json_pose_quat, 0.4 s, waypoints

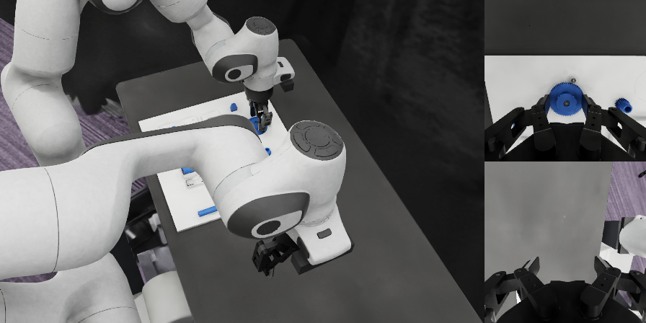R 326 -255 307, -3 -2 -100, -100 -2 3, 85. L 516 277 39, 1 1 -100, -5 -100 -1, 50. Camera 86 -585 1140, 24 54 -80, 91 -41 0
{"right": {"position": [0.326, -0.255, 0.307], "rotation": [0.016, 0.713, -0.701, -0.005], "gripper": 0.085}, "left": {"position": [0.516, 0.277, 0.039], "rotation": [0.003, -1.000, 0.024, -0.004], "gripper": 0.050}}

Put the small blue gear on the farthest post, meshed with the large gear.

{"left": {"position": [0.508, 0.259, 0.080], "rotation": [0.003, -1.000, 0.024, -0.002]}}
